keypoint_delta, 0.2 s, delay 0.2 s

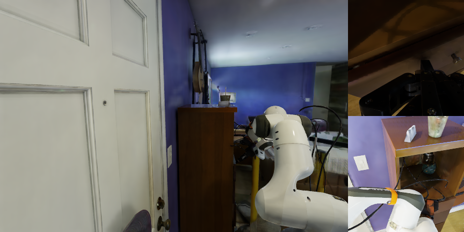R 458 517 1256, -59 69 42, 61 4 79, 0. Camera 100, 0 13 99, 100 3 0

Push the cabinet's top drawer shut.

R493498506499497507505495513
